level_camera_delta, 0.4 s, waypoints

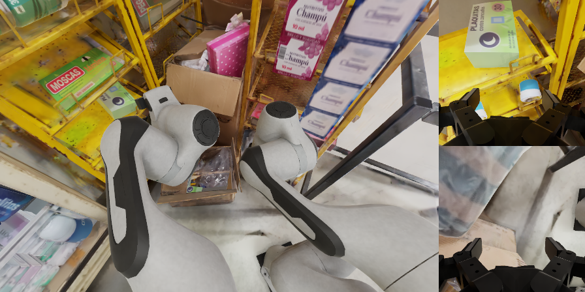R 145 639 299, 1 100 0, 36 -1 -93, 85. L -236 453 393, -65 54 54, 71 16 69, 85. Camera 952, 0 84 54, 100 0 0

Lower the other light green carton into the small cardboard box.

L457445513524488509500
